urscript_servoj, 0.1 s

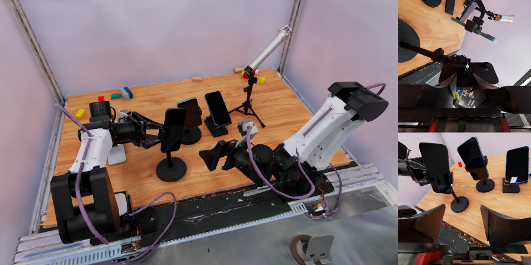R joints 100 73 22 44 73 27, 109 -4 172, 89 46 -2, 42 -84 -34, 85. L joints 0 53 36 -30 61 -60, 186 140 208, 33 -88 -36, 34 -24 91, 35. Camera -403 163 779, 69 -16 -70, -23 -97 0
servoj([1.7537, 1.2685, 0.3856, 0.7604, 1.2721, 0.4651]) # right
rq_move(3) # right
servoj([-0.0007, 0.9182, 0.6212, -0.5242, 1.0667, -1.0452]) # left
rq_move(150) # left

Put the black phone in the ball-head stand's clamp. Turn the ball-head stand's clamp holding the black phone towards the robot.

servoj([1.7607, 1.2652, 0.3782, 0.7248, 1.2408, 0.4824]) # right
rq_move(0) # right
servoj([0.1732, 1.2154, 0.9060, -0.9056, 1.2685, -0.4600]) # left
rq_move(255) # left
